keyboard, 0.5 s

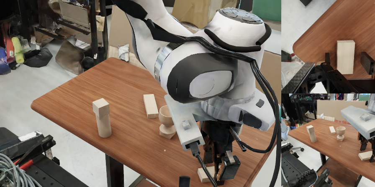R 153 532 477, -1 100 0, -17 0 98, 57. Camera 550, 0 57 82, 100 0 0

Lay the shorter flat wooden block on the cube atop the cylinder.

> x43
